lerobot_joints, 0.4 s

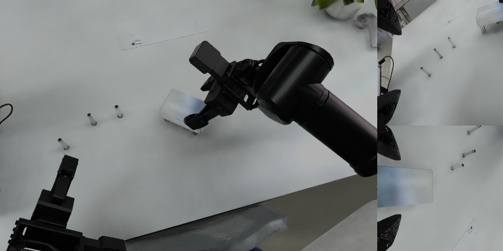R joints -41 -20 40 -92 -20 71 23, 557 -42 111, 38 42 -82, 74 -67 0, 92. L joints -58 83 -100 -145 -60 49 -47, 420 275 209, 73 0 -69, -54 61 -58, 92. Camera 163 79 888, 40 -11 -91, -27 -96 0
{"right_j1.pos": -41.5, "right_j2.pos": -20.1, "right_j3.pos": 40.2, "right_j4.pos": -92.3, "right_j5.pos": -20.0, "right_j6.pos": 70.8, "right_j7.pos": 23.1, "right_grip.pos": 100, "left_j1.pos": -57.6, "left_j2.pos": 83.5, "left_j3.pos": -100.4, "left_j4.pos": -145.4, "left_j5.pos": -60.0, "left_j6.pos": 48.7, "left_j7.pos": -46.8, "left_grip.pos": 100}

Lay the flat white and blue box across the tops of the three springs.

{"right_j1.pos": -39.3, "right_j2.pos": -26.8, "right_j3.pos": 35.4, "right_j4.pos": -104.9, "right_j5.pos": -23.4, "right_j6.pos": 77.8, "right_j7.pos": 24.6, "right_grip.pos": 100, "left_j1.pos": -57.6, "left_j2.pos": 83.5, "left_j3.pos": -100.4, "left_j4.pos": -145.4, "left_j5.pos": -60.0, "left_j6.pos": 48.7, "left_j7.pos": -46.8, "left_grip.pos": 100}
